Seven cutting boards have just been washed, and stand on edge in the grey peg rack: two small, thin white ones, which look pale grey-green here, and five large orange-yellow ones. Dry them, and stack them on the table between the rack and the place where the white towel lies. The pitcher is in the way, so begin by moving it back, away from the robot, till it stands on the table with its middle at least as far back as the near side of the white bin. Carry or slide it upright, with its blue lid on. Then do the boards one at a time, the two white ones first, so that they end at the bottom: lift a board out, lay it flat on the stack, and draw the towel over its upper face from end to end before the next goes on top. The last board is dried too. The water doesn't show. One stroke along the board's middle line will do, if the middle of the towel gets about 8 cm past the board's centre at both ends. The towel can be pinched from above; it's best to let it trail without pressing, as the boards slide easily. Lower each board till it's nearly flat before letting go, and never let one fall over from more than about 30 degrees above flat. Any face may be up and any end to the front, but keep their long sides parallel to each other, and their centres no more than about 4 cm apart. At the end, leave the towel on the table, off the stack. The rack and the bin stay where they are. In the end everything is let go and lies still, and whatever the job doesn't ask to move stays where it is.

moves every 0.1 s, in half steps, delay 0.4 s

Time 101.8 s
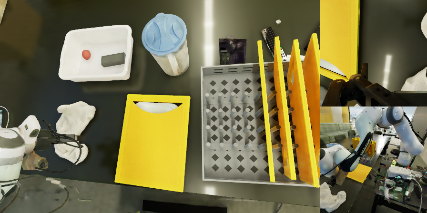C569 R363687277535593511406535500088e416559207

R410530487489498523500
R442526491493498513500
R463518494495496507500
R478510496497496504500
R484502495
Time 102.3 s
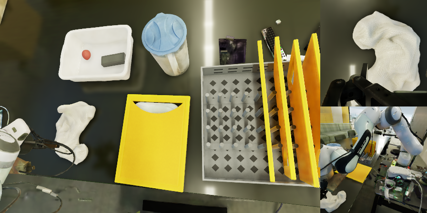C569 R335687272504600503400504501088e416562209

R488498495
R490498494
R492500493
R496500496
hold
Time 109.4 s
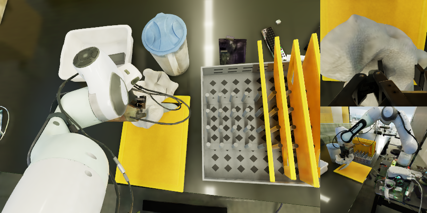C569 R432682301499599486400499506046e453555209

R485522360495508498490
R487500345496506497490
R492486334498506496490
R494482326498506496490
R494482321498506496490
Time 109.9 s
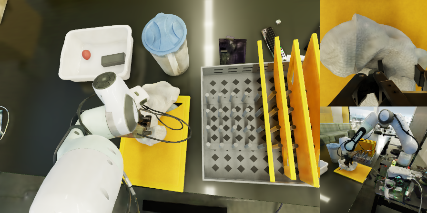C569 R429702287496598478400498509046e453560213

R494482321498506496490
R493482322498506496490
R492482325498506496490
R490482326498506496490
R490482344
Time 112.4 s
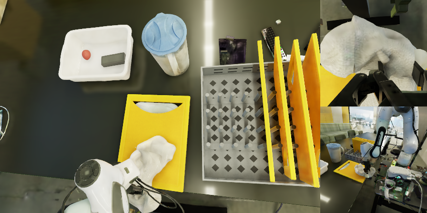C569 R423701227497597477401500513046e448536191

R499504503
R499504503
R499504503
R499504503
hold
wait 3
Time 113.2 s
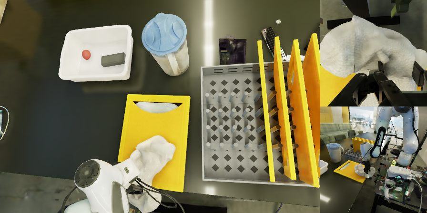C569 R423701227497597477401500512045e448536191

hold
hold
hold
R490472507504498500490
R480444517509496500490
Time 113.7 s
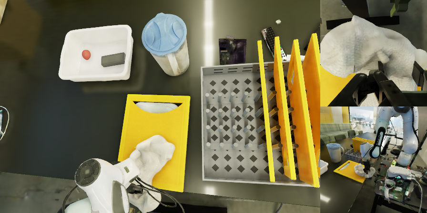C569 R423701228497597477401500512045e448537191

R461398529517492498490
R449356537521490498490
R439330542525486496490
R438320541523486493490
R429336550521486492490
R415354561519488493490
R394388578513490495490
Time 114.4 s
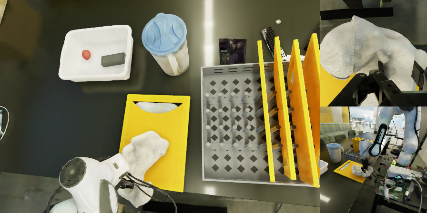C569 R415691235495599485401497510045e446532184

R376418592505494497490
R366452602
R359480612
R352504620492502502490
R351516627490504503490
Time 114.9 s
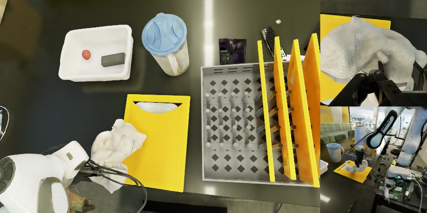C569 R400664250499600501400499502045e437525167

R351520630489504501490
R350518632491502500490
R347516632492502497490
R345512632492502497490
R338524618494502496490
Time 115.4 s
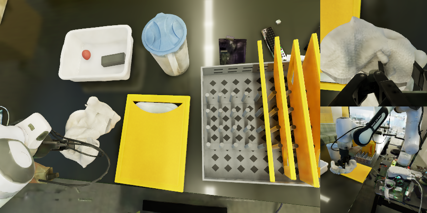C569 R376658270499600504400499500045e436533184

R333538607495502498490
R349578547495502498490
R368606497
R406622442
R437624406
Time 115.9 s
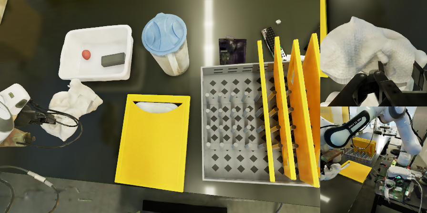C569 R349662295499600502400499500045e424555206

R459614402
R474606401
R485600409
R488600414
R490588427
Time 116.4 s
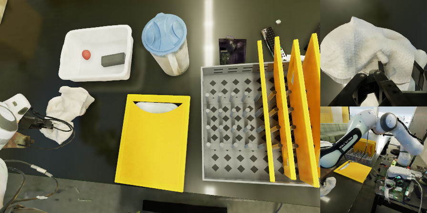C569 R333684289499600499400499501045e412572212

R489576438
R488542459502500499540
R488514477504500498540
R487492488504500498540
R487484493504500500535
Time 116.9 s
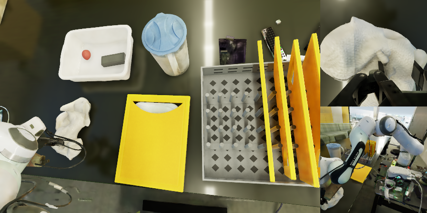C569 R331706274499600499400499501045e409575212

R489484492502500499525
R489484492502500499517
R494484492502500499507
R495486494
R500490496
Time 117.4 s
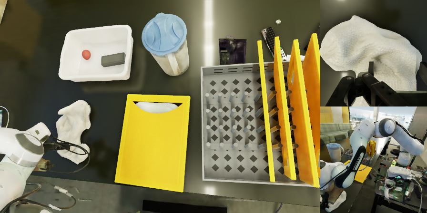C569 R331712271499600499400499501076e407578212

R504494496
R506500495
R504502496
R503502496
hold
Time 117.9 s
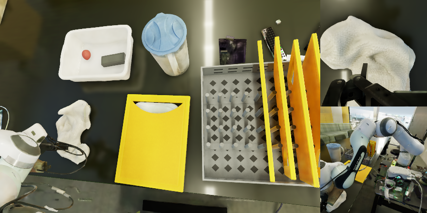C569 R329710271499600501400499501088e406576211

hold
hold
hold
hold
R502468499
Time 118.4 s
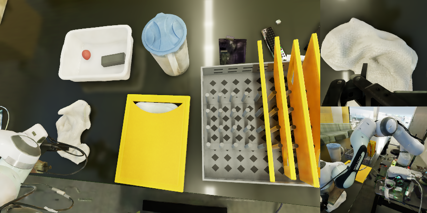C569 R330710270500600500400500501088e406575211

R504436500
R511384499
R520344495
R558326491498496496460
R593324489498496492460
R642360488501496488460
R674396490501496488461
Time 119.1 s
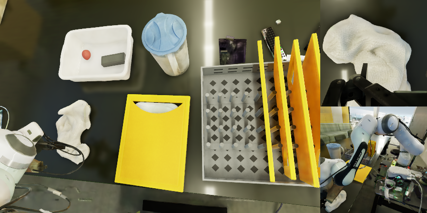C569 R329701272498600501400498503088e408570209

R696430488503496487470
R700448488504496489480
R696452493504494491490
R690452495507494492500
R688450499507494492500
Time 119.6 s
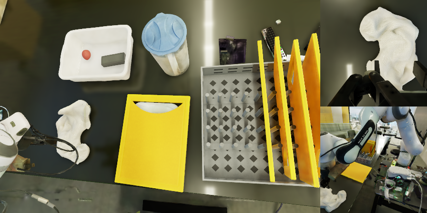C569 R347674275501600504400500503051e420549200

R684448501508494494500
R681448502508494494500
R679448503508494494500
R680448505510494493500
R678450506510494493500
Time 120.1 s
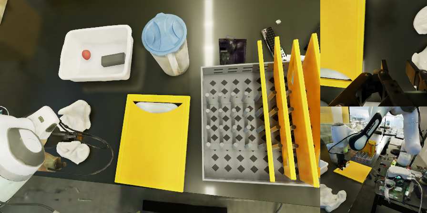C569 R384666276507600507400506503035e433536189

R677450509510494493500
R675450510507494492500
R673450513507494492500
R672452516507492492500
R673454518508492494500
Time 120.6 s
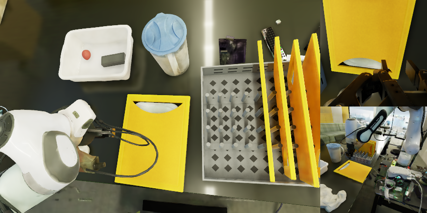C569 R420657279511599512401511504035e441528176

R674454520508492494500
R674454520508494494500
R673456522507494492500
R673456527507492492500
R676456532507492492500
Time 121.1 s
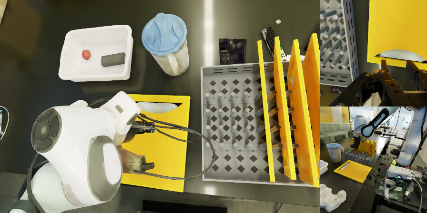C569 R456648280516597517401515505035e446525169

R679462539505492493500
R682470545505492493500
R685488552504492494500
R687506560502492495500
R673522562500494496500
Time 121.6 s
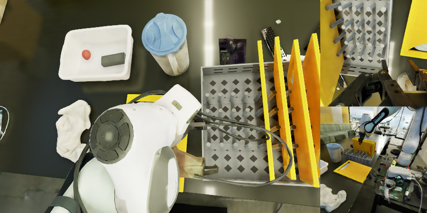C569 R490640281520595522402519506035e451525166

R656532564498494496500
R617542562499492498500
R584548559499492498500
R549538552499492498500
R527526545499492498500
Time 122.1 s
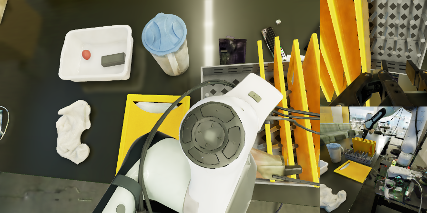C569 R523636283523594525403522507035e458527171

R515514537499494498500
R510506533499494498500
R508504529500494500500
R507506528500494500500
R506508524
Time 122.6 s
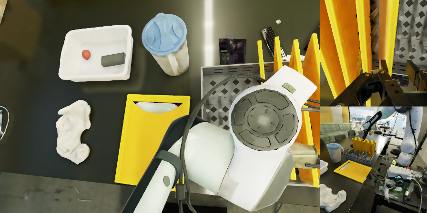C569 R535641287523594525403522506035e465532180

R504510516
R502508508
hold
hold
R499494494
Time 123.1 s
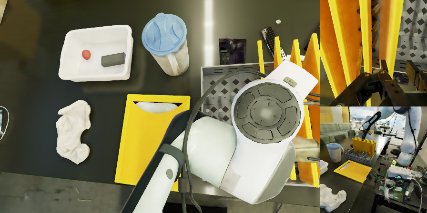C569 R536642290523594526403523504035e466534181

R497494495
R495496494
R495496494
R495496494
R496496493
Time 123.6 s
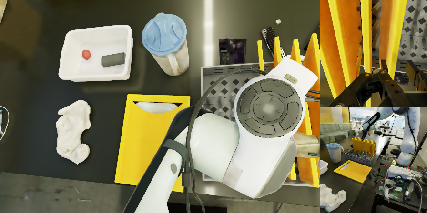C569 R537643292523594526403523503035e467535183

R496496493
R497496495
R497498495
R498500496
R496502497
R496504497
R498502496
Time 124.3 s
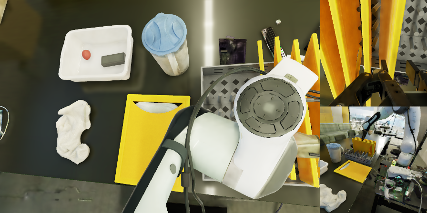C569 R537642291522594525403522503035e467535182

hold
hold
hold
hold
hold
hold
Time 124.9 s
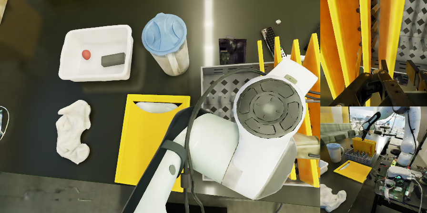C569 R537642291522594525403522503035e467534182

R506522508
R511538512
R515550517
R516546519
R519546524
R522540525
R524536526
R524532526
R525528528
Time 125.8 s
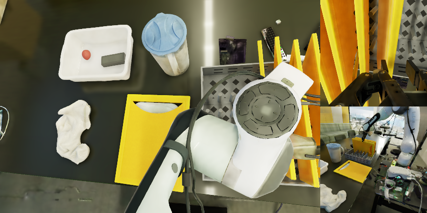C569 R536647290521595524402521503035e468535184

R525528528
R525526528
R525526528
R524522526
R522516525
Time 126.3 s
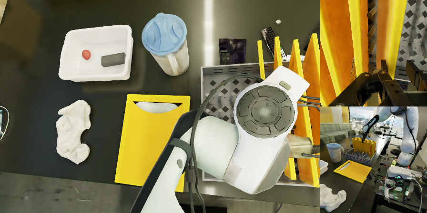C569 R537652291521595524402521503035e469538186

R521512523503500496465
R520510521503500496465
R519508520503500496468
R513510520501500497478
R504514521502498499488
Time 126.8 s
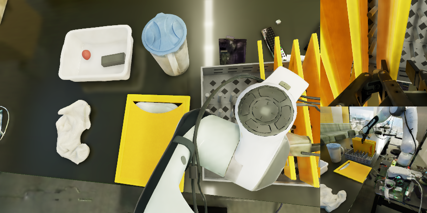C569 R538654292521595524402521503034e470539188

R502514521502498499488
R502514521502498499488
R502514521
R502514521
R502514521
R502514521
R502514521
R502514521
R502514521
R502514521
R502514521
R502514521
R502514521
R502514521
R497482520
R490452521
R480400522
R471346522
R449298519503498496490
R430264513504498494490
R386296497504500487490
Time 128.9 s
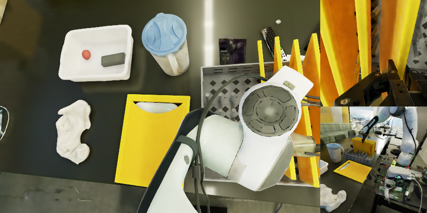C569 R540653292522594524402522504013e470539187

R351344479504502478490
R321406465503502471490
R304452454502504470490
R309472447502504470490
R321472447506504468490
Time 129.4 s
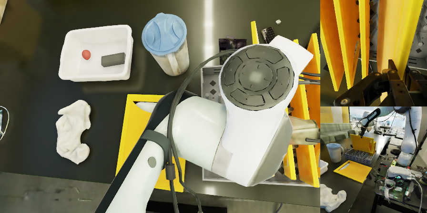C569 R530630296524594524403524501013e463532181

R332464451507502465490
R342454454509504464490
R346450457510504461490
R338452459511502463490
R339460465509502460490
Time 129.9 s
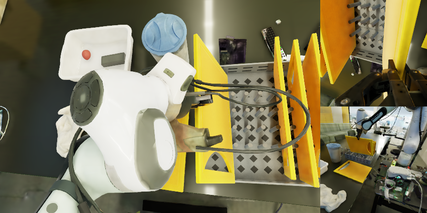C569 R492631291538590521408539499013e450526170

R346466471510502459490
R359484482510504454490
R368504495510504453490
R383534512510504450490
R392556530510504450490
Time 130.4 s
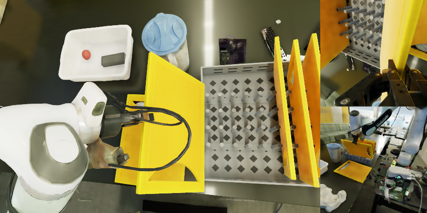C569 R456635284552583521416554498013e442525168

R405578546511502447490
R414592557511504447490
R433588559512504449490
R448578556512504449490
R466560553513504451490
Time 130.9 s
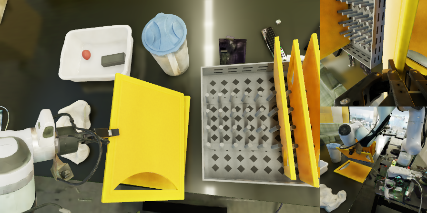C569 R427648277568570521429571496013e432531180

R481542550513502451490
R486542543510502454490
R488548538510502457490
R489554535510502457490
R489560530510500457490
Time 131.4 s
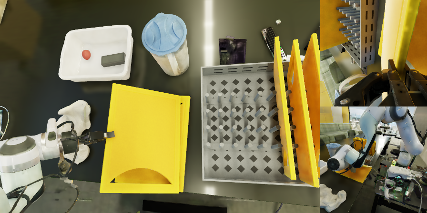C569 R413674279582553522446584496013e418554203

R490552530508500462490
R493544530509500469490
R496532531508502476490
R498524532508502480490
R502522530507502483490
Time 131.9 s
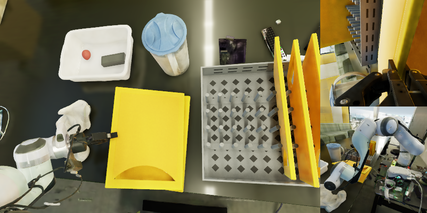C569 R409690281591536522464593496013e405576210

R501522529505500484490
R501512524503500487490
R500502522503500492490
R500490522503500501514
R500484522502500513513
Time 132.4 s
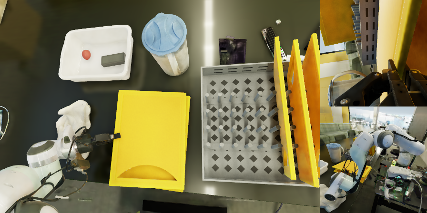C569 R408700282594525522474597499013e399592211

R500480522503500523532
R502468517503500532530
R504456512505500536540
R503446505507500539531
R500444500508500538540
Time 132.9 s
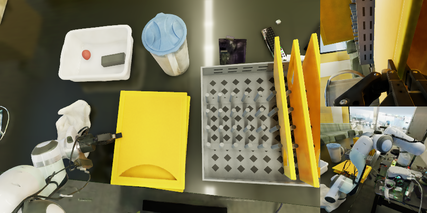C569 R408705283594526523474597499019e398597211

R495446494509500536532
R491452491507502528528
R486456489508502521519
R491460491508502512510
R495472491506500508500
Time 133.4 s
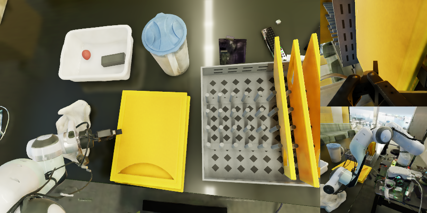C569 R407706286585547522452588498064e405586214

R502484490504500504500
R507490492506502504500
R508490494505502502500
R507488496505502502500
R505488497
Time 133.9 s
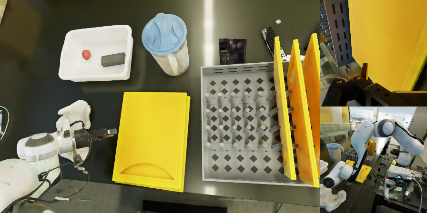C569 R404702286580555523443582499088e409577213

R504488500
R503492501
hold
hold
hold
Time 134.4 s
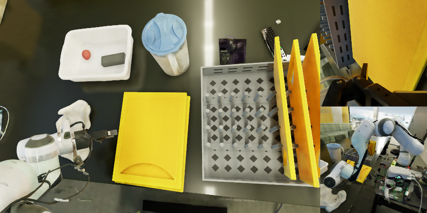C569 R405701285580556523443582501088e410576213

R498504501
R499502503
R497502504
R497502504
R497502504
